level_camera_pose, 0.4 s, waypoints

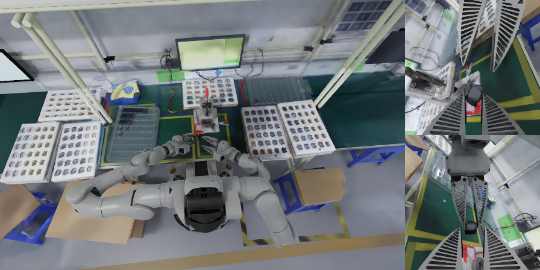R -1 1115 535, -74 36 57, 13 -76 64, 40. L -61 1141 572, 60 54 59, 5 70 -71, 29. Camera 1290, -1 89 46, 100 1 0
R500779384426536557513424564040 L485785393560554559505570429029

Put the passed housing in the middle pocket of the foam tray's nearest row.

R492784390426536556512424564042 L485785393560554559505571430019
